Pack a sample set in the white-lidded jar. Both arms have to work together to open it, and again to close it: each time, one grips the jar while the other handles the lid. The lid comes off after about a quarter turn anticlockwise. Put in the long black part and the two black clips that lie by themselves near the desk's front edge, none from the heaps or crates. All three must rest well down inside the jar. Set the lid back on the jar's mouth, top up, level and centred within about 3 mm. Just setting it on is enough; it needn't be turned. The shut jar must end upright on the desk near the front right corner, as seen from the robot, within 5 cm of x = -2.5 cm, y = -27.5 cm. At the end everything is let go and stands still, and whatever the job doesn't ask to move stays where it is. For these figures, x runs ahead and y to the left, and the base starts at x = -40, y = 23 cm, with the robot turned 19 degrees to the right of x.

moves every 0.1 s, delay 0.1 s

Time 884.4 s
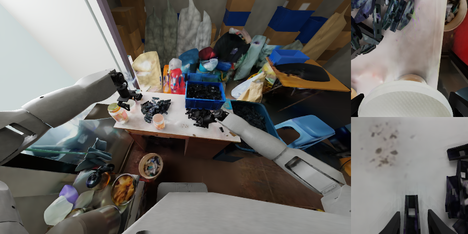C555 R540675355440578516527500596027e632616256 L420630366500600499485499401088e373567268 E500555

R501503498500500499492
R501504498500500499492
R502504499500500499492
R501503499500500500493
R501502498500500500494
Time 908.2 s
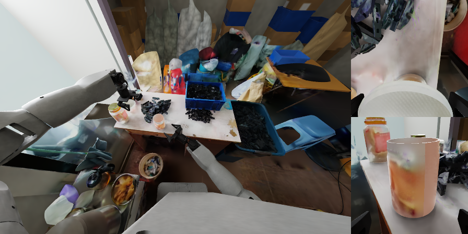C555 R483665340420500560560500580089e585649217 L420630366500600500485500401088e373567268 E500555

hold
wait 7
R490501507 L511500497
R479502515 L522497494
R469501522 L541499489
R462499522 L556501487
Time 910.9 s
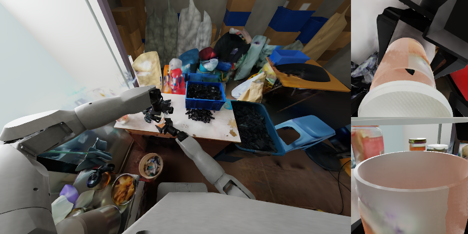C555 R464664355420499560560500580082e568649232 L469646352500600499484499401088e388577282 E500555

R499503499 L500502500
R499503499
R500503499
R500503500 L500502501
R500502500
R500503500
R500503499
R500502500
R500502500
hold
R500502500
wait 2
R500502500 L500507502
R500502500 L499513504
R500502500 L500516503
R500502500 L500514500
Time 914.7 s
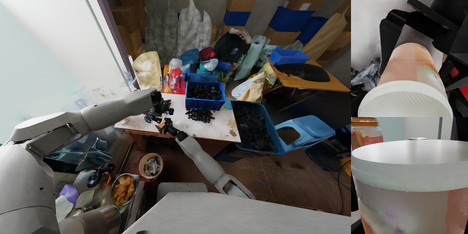C555 R464664355420499560560500580082e568649233 L469652354501600499485500401088e390580282 E500555

L499512498
L499512498
L499512498
L498511498
L498511498
L499512498
L499512498
L498512498
L498512498
L498511498
L498512498
L497511496
L495512494
L494513494
L495515493
L496514495
L496509496
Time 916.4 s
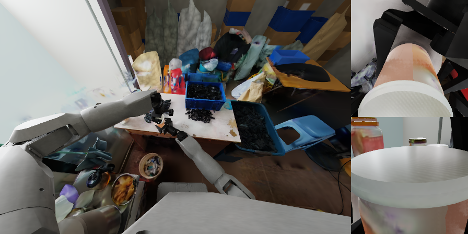C555 R464664355420499560560499580082e568649233 L469654353501600500484501401088e389581281 E500555

L497507496
L498507496
L498507496
L497507496
L498507496
L498506496
L498506497
L498506497
L498506497
L498506497
L498506497
L498506497
L498506497
L498505497
L498506497
L498506497
L498506496499507501490
L498506495499515501490
L497505496499521501490
L497505495499523501490
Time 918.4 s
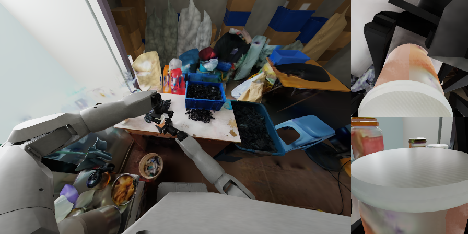C555 R464664355420499560560500580082e568649233 L469654352501600501470501405088e389580281 E500555

L497505495499524501490
L497504495499525501490
L497504496500524500490
L497504496500523500490e498504497
L497504496499519501490e499506496
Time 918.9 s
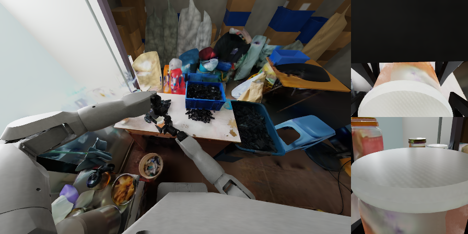C555 R464664355421499561561499579082e568649233 L468654351501600501435501424088e388578281 E500555

R500501498 L497505496499517501490
R500502498 L499505497500508501514
L499504498
L499504498
L500502499
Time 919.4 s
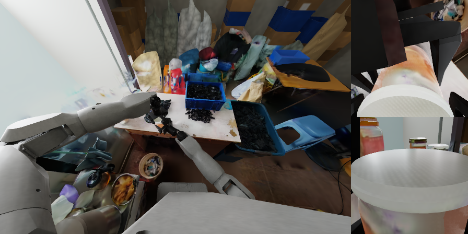C555 R464664355420500560560500580082e568649233 L467655350501600500422501437089e387579280 E500555

R502501501 L500498502
R502501501 L500497502
R501501501 L495488505
R502502501 L489480507
R501501501 L472471510
R503502503 L458462515
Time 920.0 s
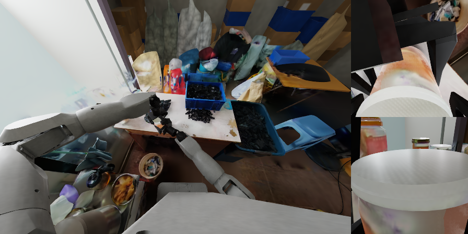C555 R462664353419500559559499581082e568649233 L466654349501600498421499438090e385577279 E500555

R504502505 L444460517
R507504507499503501490 L435462516501498503500
R506505505 L442471513
R497504496 L458479510
R493503494 L475486507
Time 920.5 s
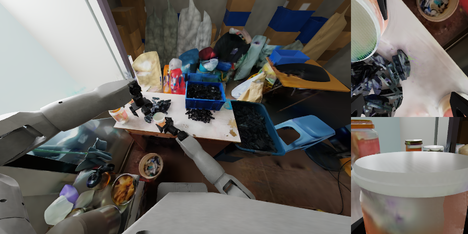C555 R466663356421498562562500579082e568649233 L440637356499600499422498437090e376569271 E500555

R493503494 L484490504
R494503495 L493495503
R495503495 L499498503
R496503496 L502499502
R497503497 L503499502
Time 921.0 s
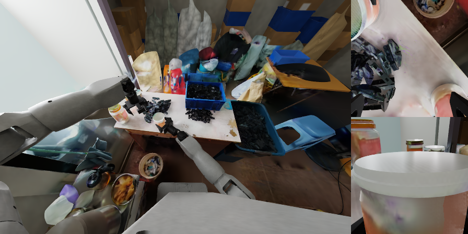C555 R465663356421498561561500579082e568649233 L434634356499600498422498437090e374567269 E500555

R498502498 L503500502
R499503498 L503500502
R499503499 L502500502
R499502499
R500502500
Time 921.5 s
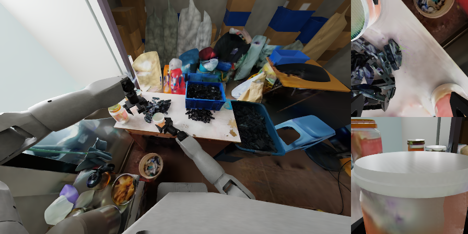C555 R465663355421498561561500579082e569649232 L434634356499600498422498438090e374566269 E500555

R500503500
R500502500
R500502500
R500502500
R500502500
R500502500
R500502500
R505497499500500500504
R509491499
R529486496
R549481498
R568480500503506502500
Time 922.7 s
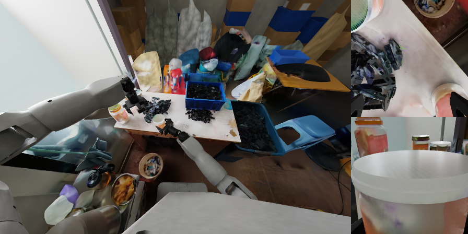C555 R468663351418503558558501582082e573649229 L434634356499600498422498438090e374566269 E500555

R577478504504510502500
R574477501505511503500
R570476497505511504500
R568476496506512504500e526498465
R569476496507513504500e524497464
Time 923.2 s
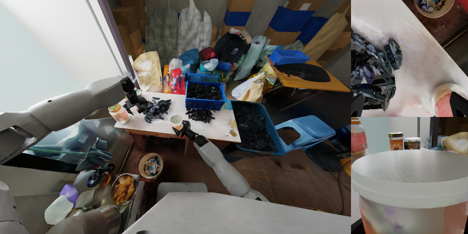C555 R502662348427504568568501573082e592648215 L434634356499600498422498438090e374566269 E500555

R570479497506514504500
R568480495506513504500
R571480496507513504500
R572481497507514503500
R571482496506514503500
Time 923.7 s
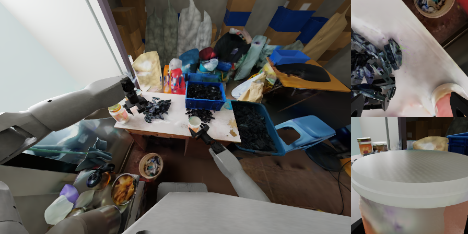C555 R534660344443501582582500557082e602644198 L434634356499600498422498438090e374566269 E500555

R569482495506513503500
R568483495507512503500
R569484496507512503500e510493478
R570486496507512503500e508493480
R570488496506511502500
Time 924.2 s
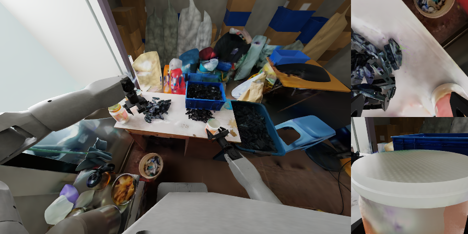C555 R571661340462497593593501538082e611639185 L434634356499600498422498438090e374566269 E500555

R563492495506507502500
R562493496506505501500
R553492500506504501500
R541493502505503500500
R523496503504502500500
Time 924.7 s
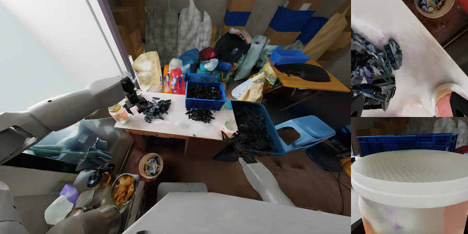C555 R596664337468495595595501532082e616635181 L434634356499600498422498438090e374566269 E500555

R512497504504502501500
R508498505504502501500
R508500505503502500500
R508499504502503500500
R508498504502503500500e495505501
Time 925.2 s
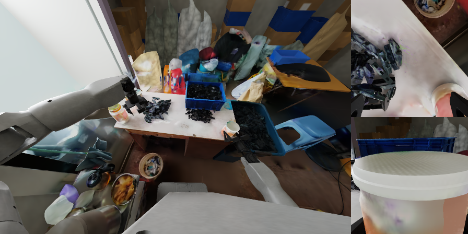C555 R597664337466492594594500534082e617635182 L434634356499600498422498438090e374566269 E500555

R508498503501503500514
R507499503501503500509
R508497503502503500507
R506490504504502501500
R503491504503501501500
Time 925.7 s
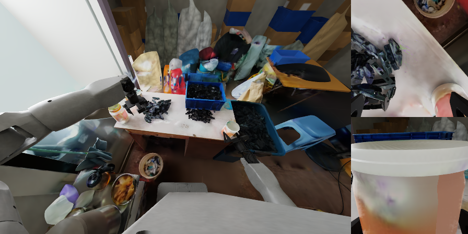C555 R598666337468493594595500532089e616635181 L434634356499600498422498438090e374566269 E500555

R503494503
R506496493
R508497483
R510501472
R510506465
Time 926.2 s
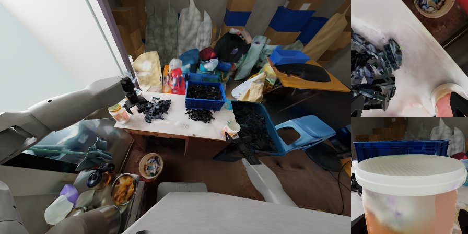C555 R600663334469490595595500531089e616634178 L434634356499600498422498438090e374566269 E500555

R512506458
R512504455
R509505463
R505506472
R501504486
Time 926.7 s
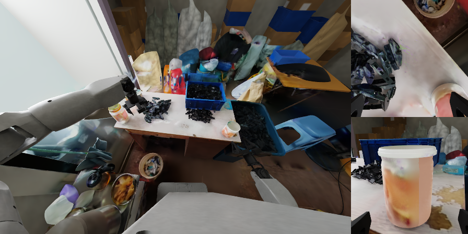C555 R607665316470492595595500530089e619626164 L434634356499600498422498438090e374566269 E500555

R500500496
hold
hold
hold
hold
hold
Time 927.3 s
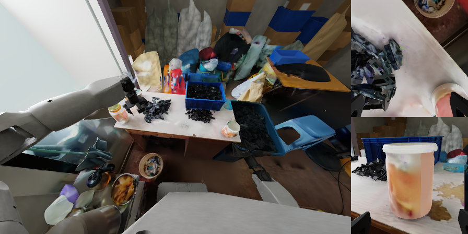C555 R607665313469492595595501531089e619625162 L434634356499600498422498438090e374566269 E500555

hold
hold
hold
hold
hold
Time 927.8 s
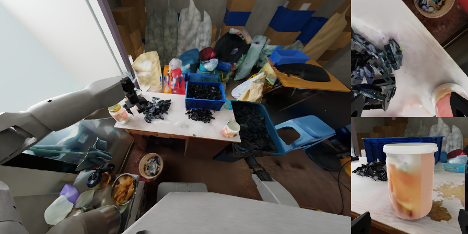C555 R607665313469492595595500531089e619625162 L434634356499600498422498438090e374566269 E500555

hold
hold
hold
hold
hold
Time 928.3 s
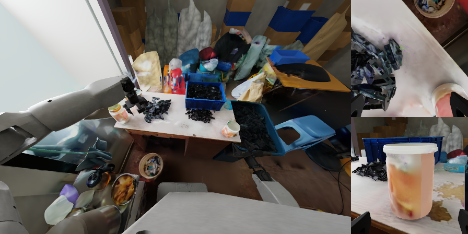C555 R607665313469492595595500531089e619625162 L434634356499600498422498438090e374566269 E500555

done
